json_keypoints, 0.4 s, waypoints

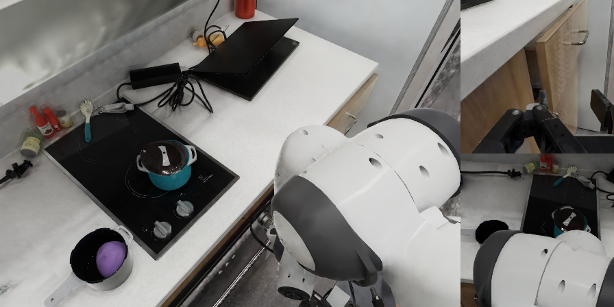R 394 -347 -65, 40 -89 -23, -92 -38 -12, 50. Camera 232 193 767, 39 -46 -80, -76 -65 0
{"arm": {"points": [345.9, -240.5, -37.6, 426.0, -333.7, -61.0, 361.3, -360.4, -69.7]}}

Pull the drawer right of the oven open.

{"arm": {"points": [371.2, -286.2, -72.6, 462.4, -369.9, -90.6, 401.8, -404.7, -98.6]}}
